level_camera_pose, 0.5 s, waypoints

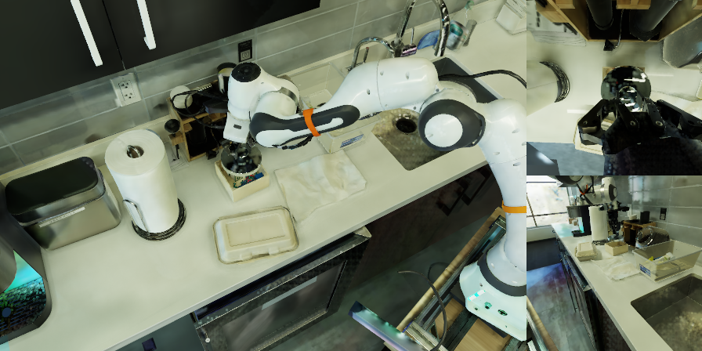R -61 1021 825, -7 99 9, 87 2 49, 42. Camera 1164, 0 81 59, 100 0 0
R485755456493599509587502549042

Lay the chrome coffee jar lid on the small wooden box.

R484761455496600506588500548002
